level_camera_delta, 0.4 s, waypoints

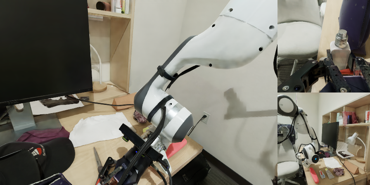R -64 407 199, -67 38 -63, -68 1 73, 31. Camera 440, 4 43 90, 100 -9 0

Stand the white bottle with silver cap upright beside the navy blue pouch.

R490500504498500504469
